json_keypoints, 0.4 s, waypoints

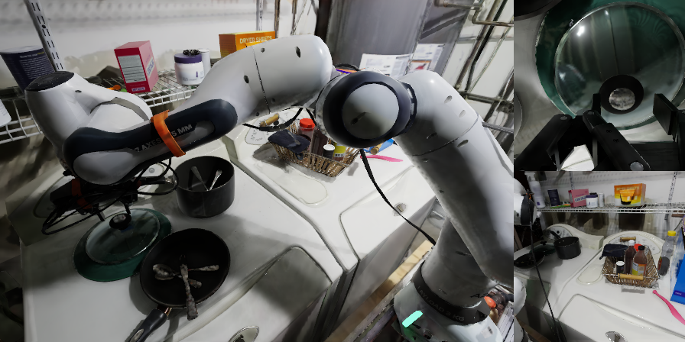R 574 530 102, 15 -4 -99, 18 98 -1, 55. Camera 13 526 557, 64 -50 -58, -60 -80 3
{"arm": {"points": [556.6, 534.7, 220.3, 567.6, 493.5, 102.1, 581.0, 567.3, 101.4]}}

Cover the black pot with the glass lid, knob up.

{"arm": {"points": [565.7, 532.0, 171.9, 577.3, 481.9, 53.7, 593.9, 574.5, 53.5]}}
